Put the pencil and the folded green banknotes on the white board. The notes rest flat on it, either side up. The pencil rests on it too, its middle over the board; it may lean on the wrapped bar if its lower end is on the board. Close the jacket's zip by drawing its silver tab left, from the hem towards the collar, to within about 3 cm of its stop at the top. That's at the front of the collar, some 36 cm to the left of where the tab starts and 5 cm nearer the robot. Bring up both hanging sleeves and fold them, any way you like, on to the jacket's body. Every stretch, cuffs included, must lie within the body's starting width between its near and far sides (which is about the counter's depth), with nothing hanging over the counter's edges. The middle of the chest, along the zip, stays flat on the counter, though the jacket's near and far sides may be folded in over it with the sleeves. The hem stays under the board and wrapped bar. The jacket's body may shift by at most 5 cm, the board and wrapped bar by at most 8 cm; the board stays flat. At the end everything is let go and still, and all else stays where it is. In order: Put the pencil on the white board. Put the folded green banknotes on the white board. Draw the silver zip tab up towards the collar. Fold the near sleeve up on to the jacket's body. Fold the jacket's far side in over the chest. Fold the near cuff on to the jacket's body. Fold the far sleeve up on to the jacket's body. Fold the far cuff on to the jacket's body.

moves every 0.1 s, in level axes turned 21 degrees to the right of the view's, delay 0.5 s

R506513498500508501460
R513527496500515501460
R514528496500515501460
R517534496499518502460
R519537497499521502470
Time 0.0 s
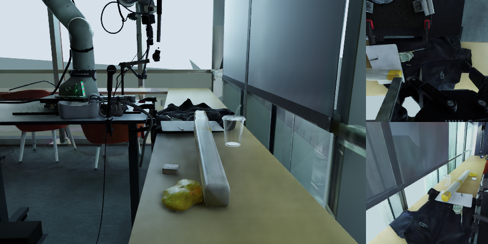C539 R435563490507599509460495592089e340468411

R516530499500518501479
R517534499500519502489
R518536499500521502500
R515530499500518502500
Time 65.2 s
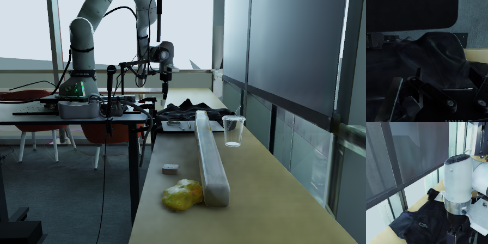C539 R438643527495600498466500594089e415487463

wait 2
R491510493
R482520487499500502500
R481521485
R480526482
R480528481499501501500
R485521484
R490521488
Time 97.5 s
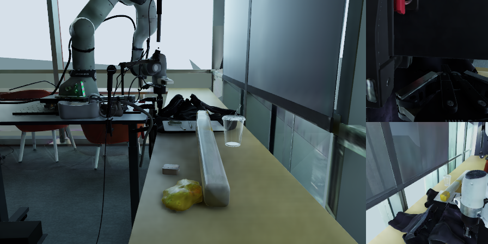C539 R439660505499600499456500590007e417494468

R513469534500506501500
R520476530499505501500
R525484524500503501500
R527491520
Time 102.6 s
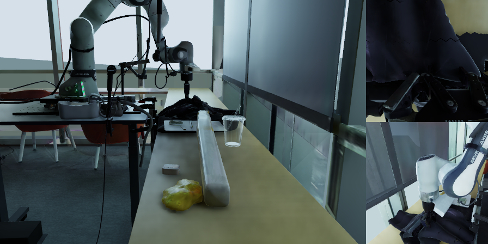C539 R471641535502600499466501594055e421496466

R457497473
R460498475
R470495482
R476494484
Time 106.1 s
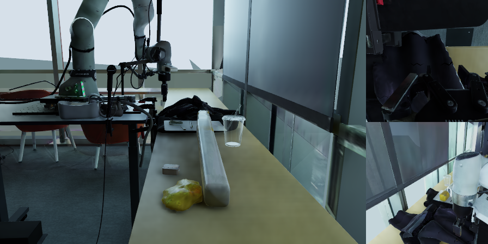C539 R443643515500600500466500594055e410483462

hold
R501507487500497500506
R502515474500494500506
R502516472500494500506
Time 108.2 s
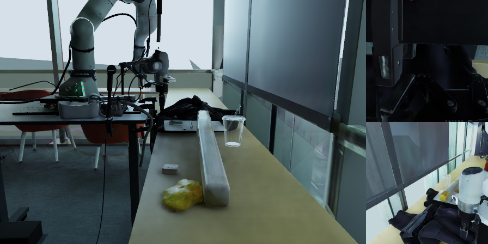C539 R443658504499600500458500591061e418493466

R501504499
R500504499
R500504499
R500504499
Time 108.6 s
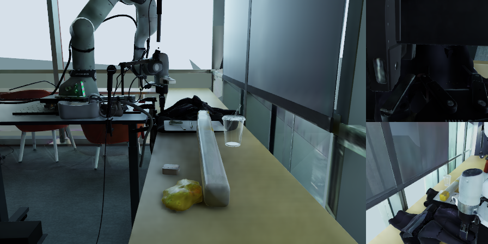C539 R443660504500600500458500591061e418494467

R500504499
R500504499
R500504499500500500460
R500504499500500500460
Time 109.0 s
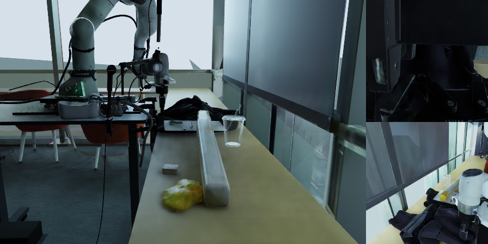C539 R443660504500600500458500591061e418494468

R500503499500499500460
R497504502500499500460
R495505504500499501461
R496506502500499501464
R496506502500499501464
R496506502500499501464
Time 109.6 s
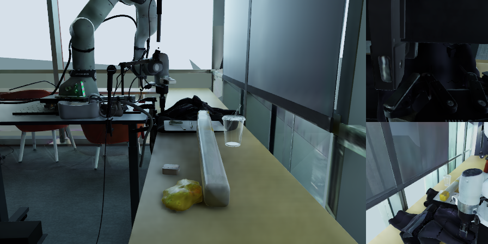C539 R444660503500600500458500591044e418494468

R496506502
R496506502
R496506502
R496506502
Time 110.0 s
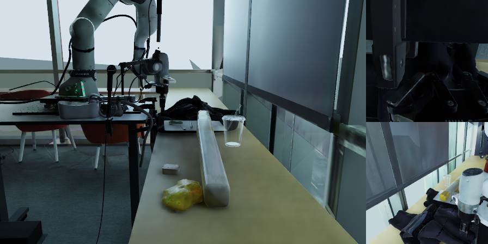C539 R444659503501600500458500591036e417494468

R496506502
R496506502
R496506502
R496506502
R496506502
R496506502
R496506502
R496506502
R496494501501502497490
R497482501503505493490
R498470501504507490490
R499460501505508488490
R503450503506507487490
R506445504507506487490
R508443505506505489490
R509445505506505491490
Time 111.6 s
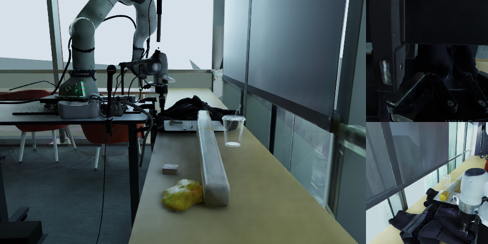C539 R444659503504600501459501591036e415493470

R512445506505504494490
R516445508505504497490
R520444509503503500490
R524442511502503502490
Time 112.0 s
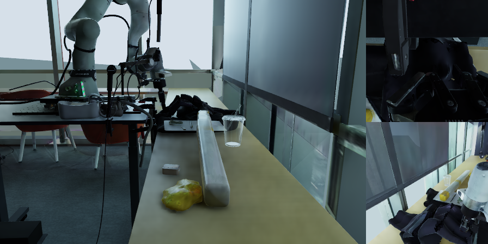C539 R447650504518598505462503592035e402489474

R529442513501502504490
R532442514500502507490
R534444515499501508490
R535446515499501509490
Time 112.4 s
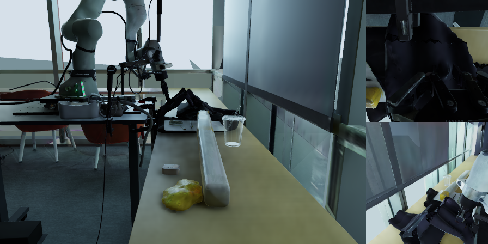C539 R454636507526596508464502593035e395481469

R523460511499501507490
R510475506500501505490
R499487502500501504490
R493493500501501504490
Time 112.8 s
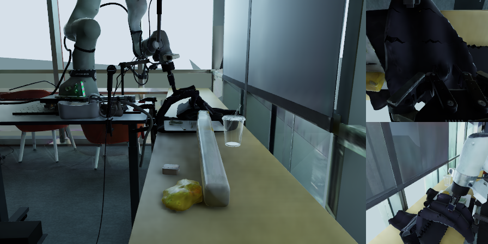C539 R463624510523597507465502594035e396475460

R492494500501501503490
R493493500501501503490
R495492501
R496492501
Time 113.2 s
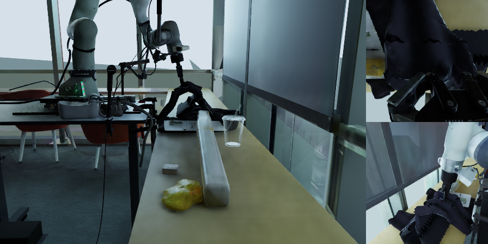C539 R472614513519598505465502594035e398473453

R497493501
R498496502
R497499501
R497501501
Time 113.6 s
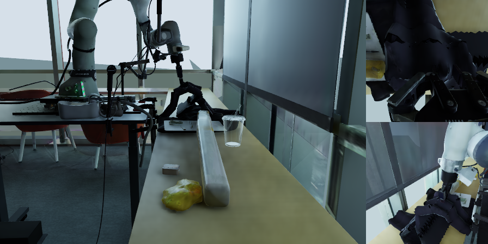C539 R471614513517598505465501594035e398472453

R497502501
R498501502
R499501502
R500500502
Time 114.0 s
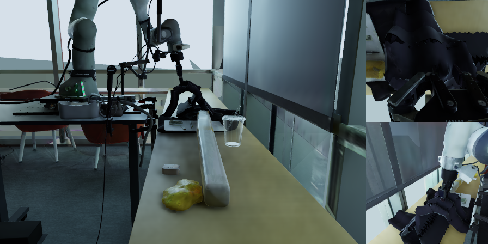C539 R471612513516599505466500594035e397472452

R500500502
R507491504502500496490
R513482505503500492490
R520476506504500488490
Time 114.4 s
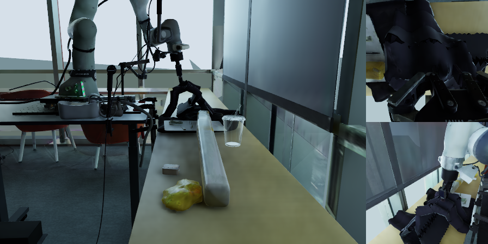C539 R470613513516599505466501594035e397471451

R523473506505500486490
R523480506505500487490
R521487506504500489490
R519494505503500491490
R514498503502500493490
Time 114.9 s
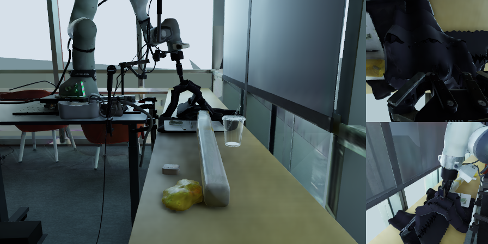C539 R472610514519598507466500594035e397471451

R513501503501500494490
R514503503501500495490
R515504504501500495490
R516505504501500494490
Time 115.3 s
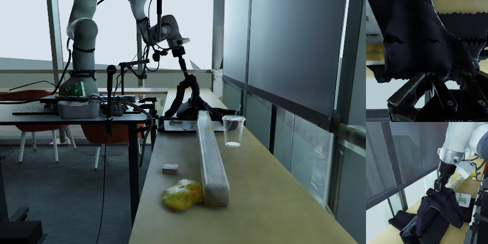C539 R479604516531594512466500594035e395470450

R518505505501500494490
R519505505501500494490
R517504505501500495490
R515504504500500496490
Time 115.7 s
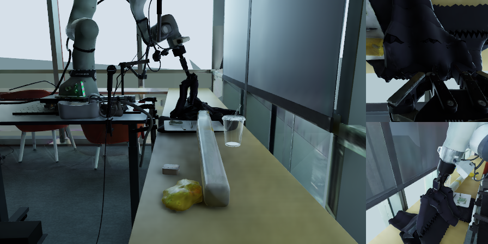C539 R481602517534593513465500594035e395470450

R513504503500500497490
R512503503
R512503503
R512503503
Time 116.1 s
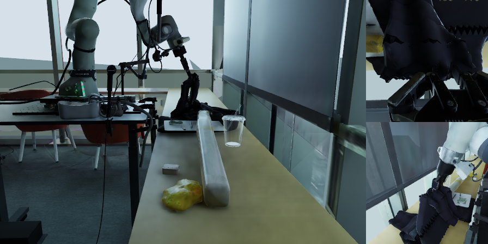C539 R483603517537592514465499594035e395471451

R510503502
R507503501
R504502500
R502501499
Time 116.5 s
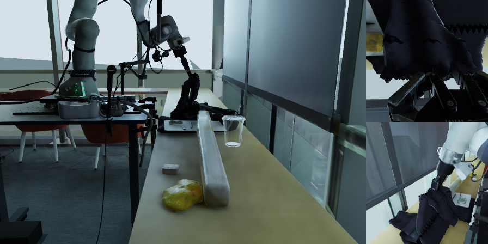C539 R483603518538592515465499594035e396471452

R500500498
R500500497
R499500497
R499500497
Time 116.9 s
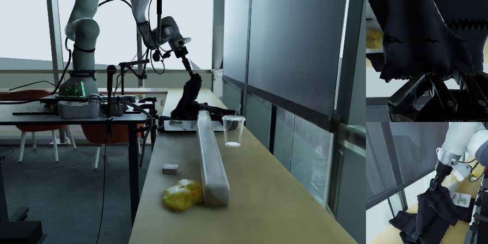C539 R486603519539591515465499594035e396472453

R499500497
R499500497
R499500497
R499500497
R499500497
R499500497
R499500497
R499500497
R499500498
R499500498
R499500498
R499500498
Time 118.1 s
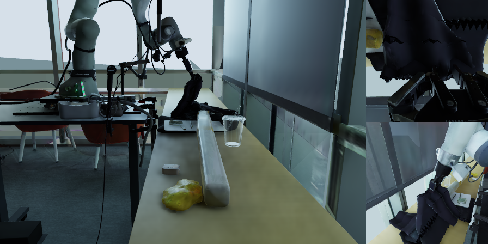C539 R486604519540591515465500594035e397472454

R489501495
R480503492
R471504489
R466504487
R463504487
R463503486
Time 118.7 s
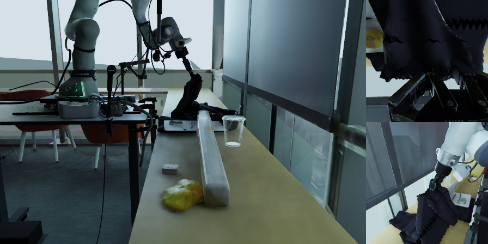C539 R486604518540591515465500594035e396472454

R464502487
R465501487
R468504488
R471508489
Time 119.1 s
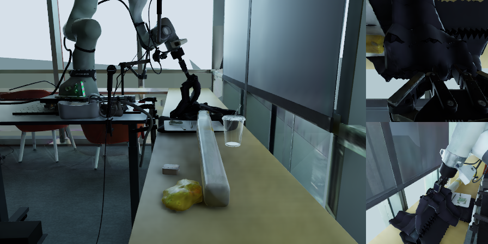C539 R479605516540591513465501594035e393471453

R475512490
R480513492
R484513494
R491510497
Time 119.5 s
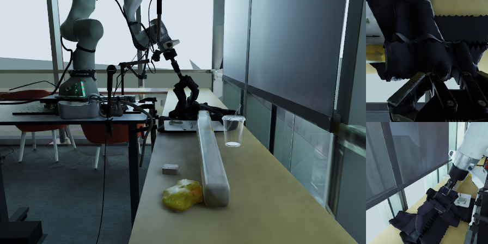C539 R469606513540591513465502594035e389469451

R493510498
R495510499
R494510499
R494511499
